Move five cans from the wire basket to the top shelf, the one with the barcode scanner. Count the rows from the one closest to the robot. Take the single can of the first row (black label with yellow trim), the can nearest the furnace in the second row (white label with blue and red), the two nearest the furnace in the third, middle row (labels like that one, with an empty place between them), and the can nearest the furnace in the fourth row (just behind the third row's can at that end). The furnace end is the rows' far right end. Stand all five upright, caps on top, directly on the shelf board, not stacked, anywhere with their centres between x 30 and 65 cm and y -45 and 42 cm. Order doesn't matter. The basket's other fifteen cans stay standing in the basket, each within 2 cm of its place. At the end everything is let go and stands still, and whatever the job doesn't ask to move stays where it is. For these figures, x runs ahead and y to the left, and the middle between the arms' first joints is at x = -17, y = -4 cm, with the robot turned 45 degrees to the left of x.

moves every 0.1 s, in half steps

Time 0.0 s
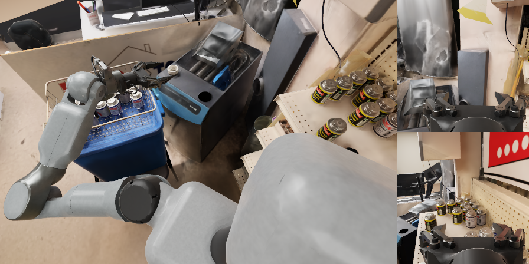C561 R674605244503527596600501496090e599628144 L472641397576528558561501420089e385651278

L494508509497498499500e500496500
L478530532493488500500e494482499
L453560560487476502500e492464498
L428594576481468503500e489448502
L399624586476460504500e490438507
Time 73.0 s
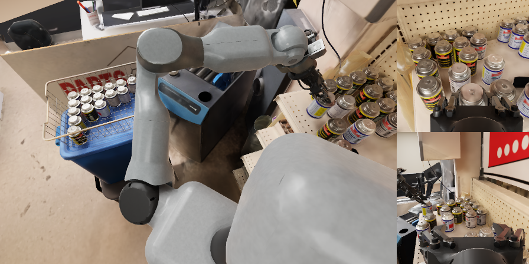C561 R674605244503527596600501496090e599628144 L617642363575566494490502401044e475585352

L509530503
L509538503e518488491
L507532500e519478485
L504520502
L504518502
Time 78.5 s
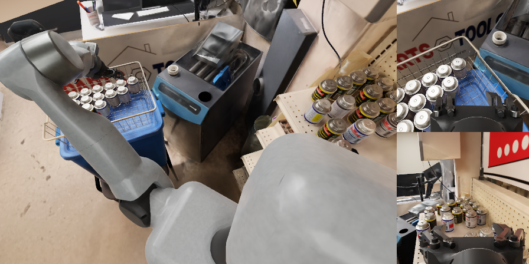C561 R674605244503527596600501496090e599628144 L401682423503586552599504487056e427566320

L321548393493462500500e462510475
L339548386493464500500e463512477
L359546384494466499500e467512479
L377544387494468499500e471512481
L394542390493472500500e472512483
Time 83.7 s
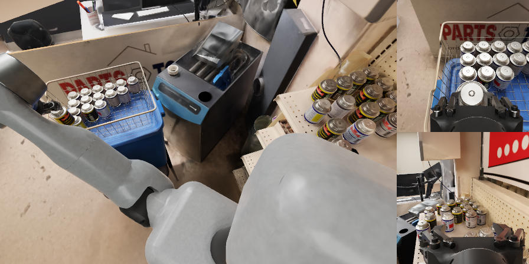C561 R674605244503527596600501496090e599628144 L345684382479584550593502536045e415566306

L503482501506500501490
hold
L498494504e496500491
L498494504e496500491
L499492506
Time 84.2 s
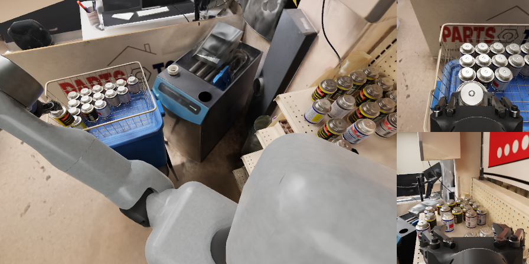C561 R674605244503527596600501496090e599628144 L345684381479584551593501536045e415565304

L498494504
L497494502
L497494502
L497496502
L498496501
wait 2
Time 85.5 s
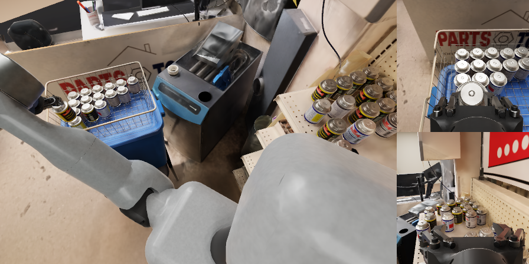C561 R674605244503527596600501496090e599628144 L349679387481582554595502531045e417564304

L552446578503522505490e523488513
L569436594504528507490e527486516
L588428608506532508490e534484518
L608422616504534509490e539484522
L631418622504538509490e543484525
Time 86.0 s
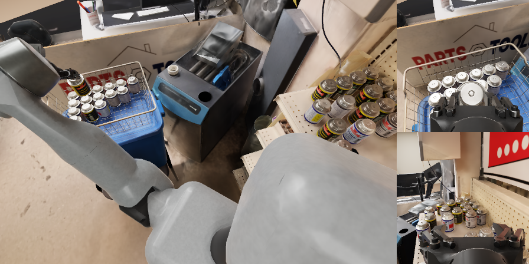C561 R674605244503527596600501496090e599628144 L371662413491579560600508504045e425560308

L652418622504542509490e548484529
L674420618504544509490e551486531
L695424611502548511490e557488532
L719430600500550512490e561490534
L736440586500550512490e564492535
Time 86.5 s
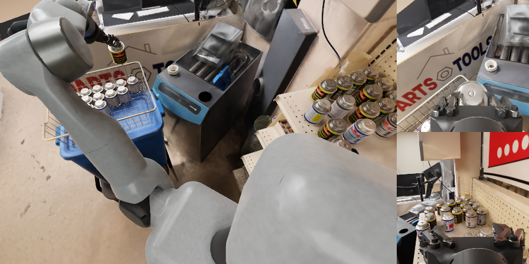C561 R674605244503527596600501496090e599628144 L420643440510578561591518463045e439557316

L754452570499552510490e565496536
L764464548498554508490e566502538
L772474527497554509490e569504539
L773484504496552508490e569508539
L775494481493550504490e569512536
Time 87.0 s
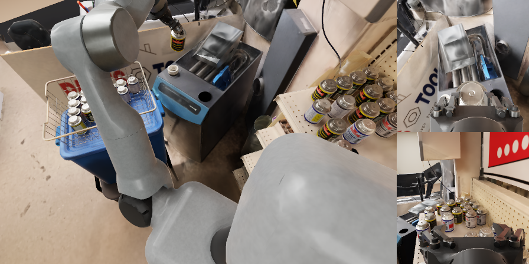C561 R674605244503527596600501496090e599628144 L481636448528581551565523427045e455558325

L767504458493550504490e567516537
L758510440492550503490e565520534
L746514422491546501490e565524534
L728516410492542498490e562526529
L711516395489542498490e559528528
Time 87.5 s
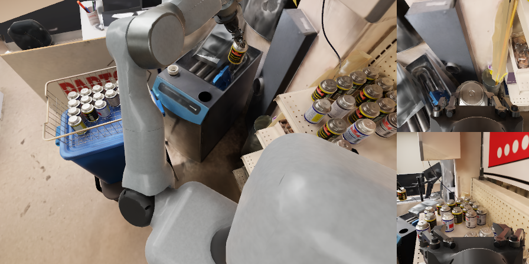C561 R674605244503527596600501496090e599628144 L551639428545585527523518404045e474564334

L689516390488538496490e555530526
L669512389488534493490e551530524
L647508389488532496490e546530520
L627506395488528496490e544530519
L611502403488524493490e537528516
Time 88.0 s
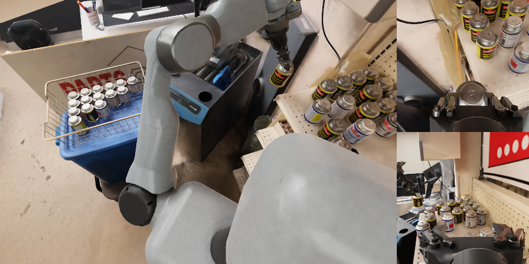C561 R674605244503527596600501496090e599628144 L591642400552586503493508401045e487571339

L587500414488520493490e529524512
L570498425491516494490e525520510
L552496441492512496490e519516507
L536496460493508497490e513514506
L519498478496504498490e506508506
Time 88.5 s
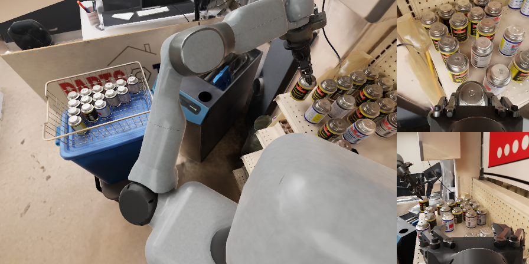C561 R674605244503527596600501496090e599628144 L606642384554583491481502402045e493576341

L506498494e499504503
hold
hold
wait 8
L504516499
L508530502
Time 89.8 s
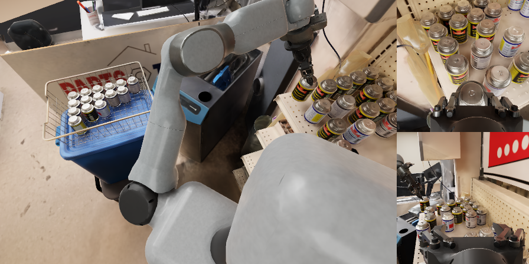C561 R674605244503527596600501496090e599628144 L607644384555583491481502402045e494576342

L510536501
L509528499
L508520497
L507516496
L507516496
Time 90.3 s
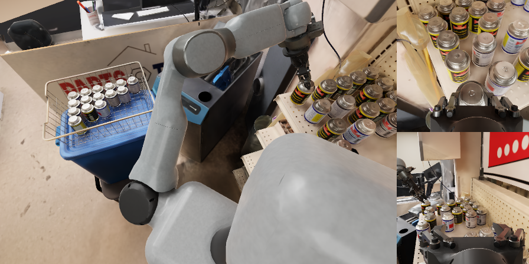C561 R674605244503527596600501496090e599628144 L608650385555583491482502402045e495579343

L508516497
L508516497
L509514496
L508508497
L505502497
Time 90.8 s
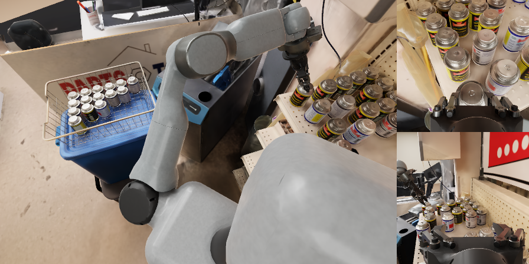C561 R674605244503527596600501496090e599628144 L609653384554583491481501402045e496581344

L503498498
L503498498
L503498498
L503498498
L503498498
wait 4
L500500500500500500514
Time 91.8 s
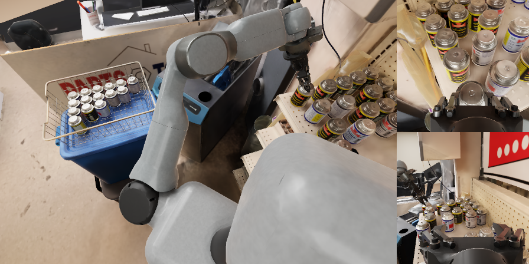C561 R674605244503527596600501496090e599628144 L609653384555583491481501402045e496580344

L500500500500500500514
L500500500500500500511
L497508499
L497508499
L497506499
L497506499
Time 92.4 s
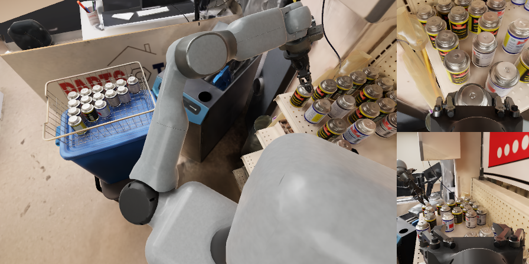C561 R674605244503527596600501496090e599628144 L609652384555583491481502402057e494580344

L470464505498500494500
L440424511497500485500
L432398516498498487500
L440408506
L468450502
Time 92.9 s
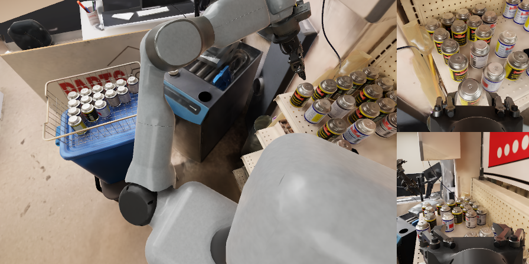C561 R674605244503527596600501496090e599628144 L597634386561579489481502402057e482573343

L487482506
L497502502
hold
hold
hold
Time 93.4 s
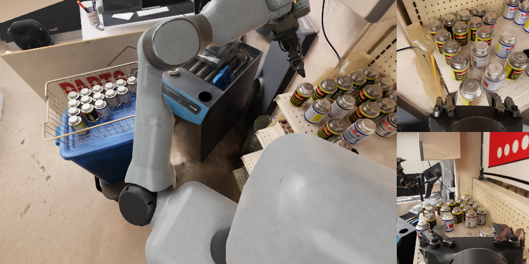C561 R674605244503527596600501496090e599628144 L596633386561579490481502402057e481573342

hold
hold
hold
hold
hold
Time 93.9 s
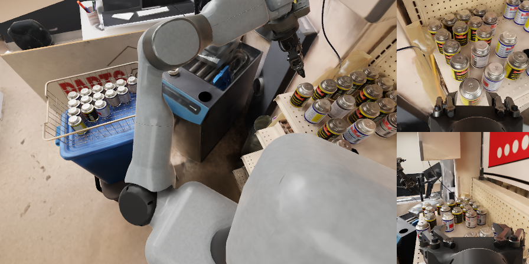C561 R674605244503527596600501496090e599628144 L596634386561579490481502402057e481573342

hold
hold
hold
hold
hold
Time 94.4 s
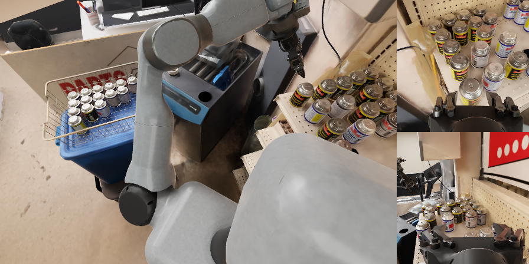C561 R674605244503527596600501496090e599628144 L596634386561579490481502402057e481573342

done
